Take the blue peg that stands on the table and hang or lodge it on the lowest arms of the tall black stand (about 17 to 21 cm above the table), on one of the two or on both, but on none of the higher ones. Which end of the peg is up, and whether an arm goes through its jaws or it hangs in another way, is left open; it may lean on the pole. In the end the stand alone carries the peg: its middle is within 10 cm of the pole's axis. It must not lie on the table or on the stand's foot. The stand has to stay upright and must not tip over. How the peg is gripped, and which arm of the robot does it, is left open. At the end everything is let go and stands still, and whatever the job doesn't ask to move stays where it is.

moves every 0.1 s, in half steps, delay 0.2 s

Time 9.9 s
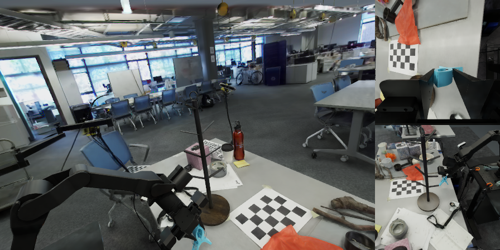C519 R491628349551586496426541447032

R461434581534452485490
R463438582535452484490
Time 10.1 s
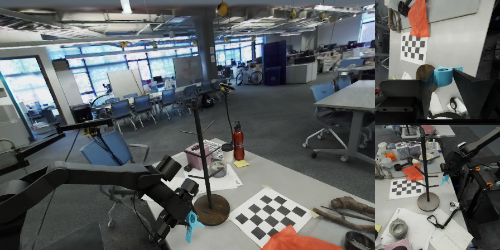C519 R486618359554583516438552441032

R464440580535452484490
R466438581535452484490
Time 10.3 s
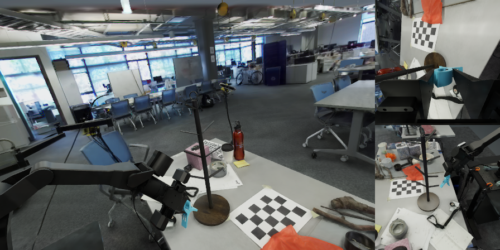C519 R484613365554579530447559439032

R471448583532454485490
R479452584532458485490
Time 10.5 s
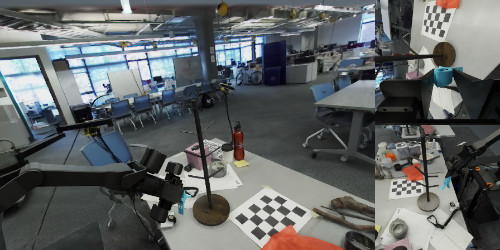C519 R480608374551571548461569439032

R497472578524468488490
R513490570518476492490
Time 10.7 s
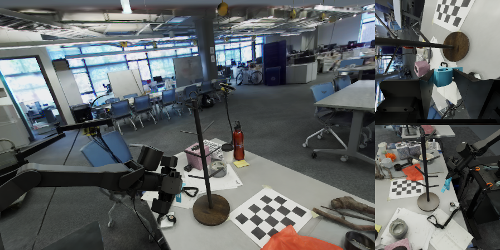C519 R478603382546562563473578443032

R523506546509488495490
R522508526503496497490
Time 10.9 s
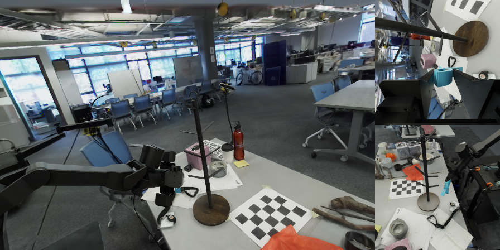C519 R478602391541555573482583447032

R513502511
R506496502
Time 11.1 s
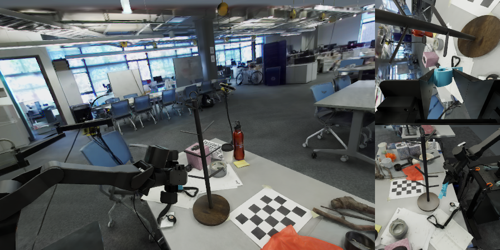C519 R480603395538553576485584449032

R502496501
R502494501
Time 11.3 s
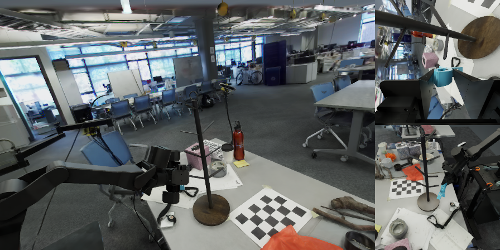C519 R481604396539553575485584448032

R503496499
R503496499
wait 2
R511504500503500499490
R521508502504498500490
R525514503
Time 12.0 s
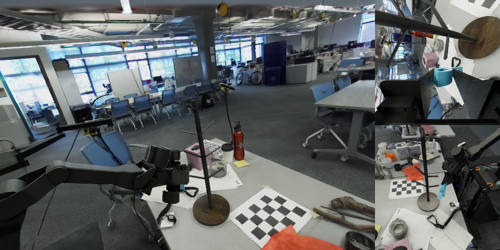C519 R482603396539552576485585449032

R529512503
R528514505
